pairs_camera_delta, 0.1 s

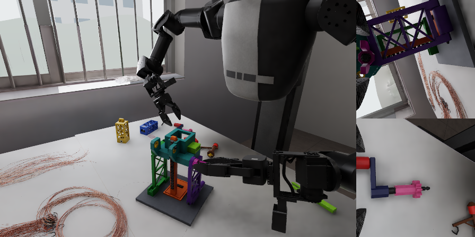R -11 23 1111, 51 86 9, -53 39 -75, 78. L 60 123 559, -88 2 47, -47 -2 -88, 59. Camera 479, 1 -93 -38

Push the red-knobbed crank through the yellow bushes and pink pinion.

R: position x=+13 y=+18 z=+4 rotation rx=+0.4 ry=+0.1 rz=-0.4 grip=+1 | L: position x=+0 y=+0 z=+0 grip=+1
